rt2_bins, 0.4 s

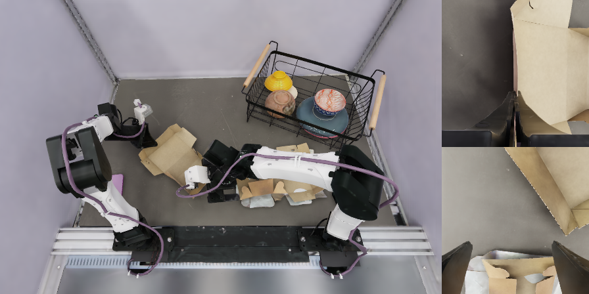R 163 50 85, -2 47 -88, 98 19 7, 91. L 351 308 64, 37 -66 -66, -62 -70 35, 2. Camera -109 19 850, 48 3 -87, 0 -100 -4

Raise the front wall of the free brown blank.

0 135 147 120 126 138 186 0 128 128 123 128 128 127 255
